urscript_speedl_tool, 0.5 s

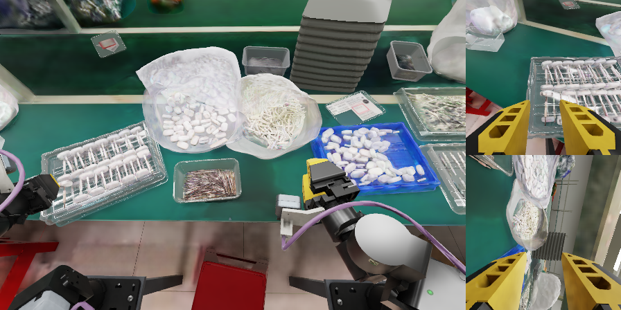R 150 381 170, -25 22 94, -10 -97 20, 45. L -448 425 161, -32 63 71, 91 0 41, 39. Camera 546, -1 88 48, 100 2 0

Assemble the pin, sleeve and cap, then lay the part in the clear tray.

speedl(in_tool([0.000, 0.000, 0.000, 0.00, 0.00, 0.00]), a=5) # right
rq_move(129) # right
speedl(in_tool([0.003, -0.002, -0.004, 0.01, -0.01, 0.00]), a=5) # left
rq_move(145) # left
